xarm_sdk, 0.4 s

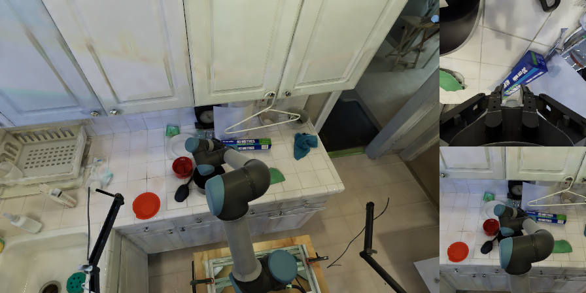R 663 113 113, 31 -65 -70, 93 35 9, 31. Camera -95 265 1245, 56 -9 -82, -16 -99 0
arm.set_servo_cartesian([663.0, 113.0, 113.3, 172.6, 45.2, 105.2])
arm.set_gripper_position(310)

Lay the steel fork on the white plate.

arm.set_servo_cartesian([730.0, 176.5, 74.7, 158.2, 42.3, 87.6])
arm.set_gripper_position(308)
